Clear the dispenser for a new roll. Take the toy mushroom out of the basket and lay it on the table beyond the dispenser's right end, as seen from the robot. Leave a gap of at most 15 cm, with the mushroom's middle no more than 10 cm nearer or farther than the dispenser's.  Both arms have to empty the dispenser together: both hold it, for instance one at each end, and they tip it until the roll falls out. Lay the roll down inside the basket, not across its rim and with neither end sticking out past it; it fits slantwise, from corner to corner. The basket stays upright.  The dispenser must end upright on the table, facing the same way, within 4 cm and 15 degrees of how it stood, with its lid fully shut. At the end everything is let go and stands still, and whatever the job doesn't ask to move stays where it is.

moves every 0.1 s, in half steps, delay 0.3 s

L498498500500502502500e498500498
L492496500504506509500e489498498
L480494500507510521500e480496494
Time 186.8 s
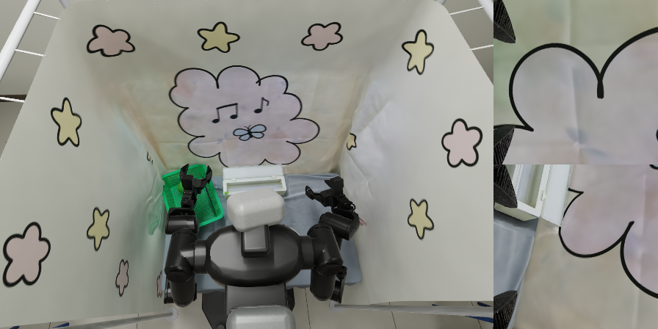C563 R586805381475560576595501531093e579793263 L444800404508524597600500492092e441794257

L474498495506516529500e470492492
L476500491506524538500e461490490
L476510485502530549500e455488489
L478526476498534556500e453484490
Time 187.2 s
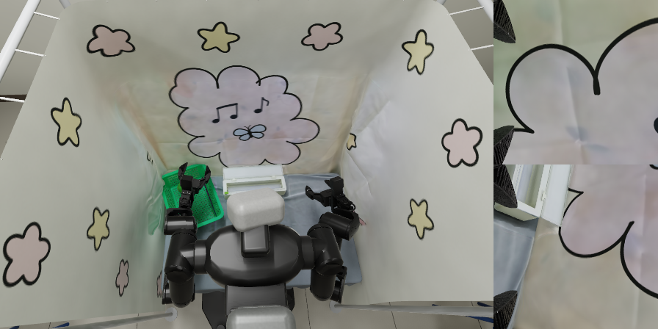C563 R586805381475560576595501531093e579793263 L442798404512522597598510485092e439794257

L483542467492538559500e450482488
L478562456484542561500e449480491
L469576443477542562500e449478491
L455588436473538563500e451478492
